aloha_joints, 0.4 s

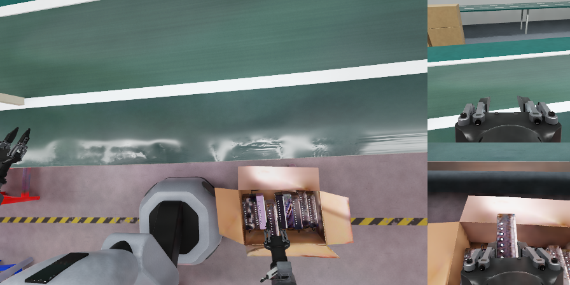R joints -23 -19 -99 98 80 40 -14, 106 -560 -5, 64 6 -77, 8 -100 -1, 34. L joints 104 -17 -56 -133 -81 20 -30, 485 308 243, 88 -12 -47, -13 -99 0, 48. Camera 403 -503 954, 1 17 -99, -4 -98 -17
[1.819, -0.289, -0.983, -2.318, -1.421, 0.350, -0.526, 0.54, -0.397, -0.335, -1.723, 1.715, 1.396, 0.704, -0.242, 0.38]

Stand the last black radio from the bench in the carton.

[1.819, -0.289, -0.983, -2.318, -1.421, 0.350, -0.526, 0.54, -0.316, -0.338, -1.790, 1.680, 1.381, 0.702, -0.256, 0.00]
